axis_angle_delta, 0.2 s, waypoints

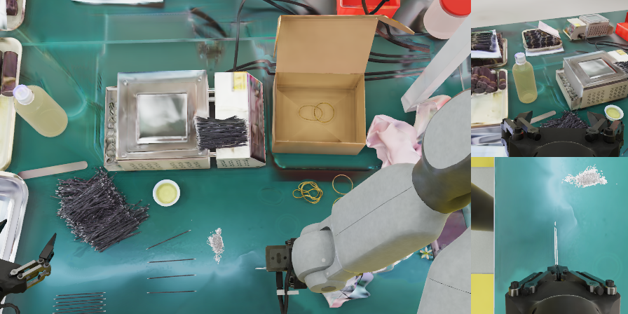R 237 -134 13, 0 8 -100, 100 2 0, 3. L 300 322 215, 78 -24 -57, -29 -96 -1, 89. Camera 171 -24 1212, 24 -1 -97, -3 -100 0

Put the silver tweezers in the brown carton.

right position: 0.6 -0.2 1.7; rotation: 0.10 0.57 -0.81 0.1; gripper: 0.0
